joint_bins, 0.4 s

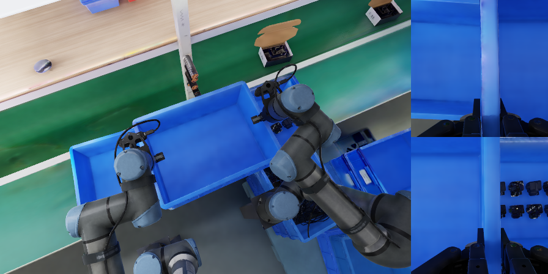R joints -66 -58 -106 -93 84 22, 344 -325 411, 25 0 -97, 1 -100 0, 18. L joints -97 -65 -103 -88 92 -7, 347 139 410, 25 0 -97, 0 -100 0, 18. Camera 91 20 1270, 29 -12 -95, -39 -92 0

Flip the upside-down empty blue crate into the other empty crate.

145 128 128 126 124 145 0 145 134 125 125 124 144 0
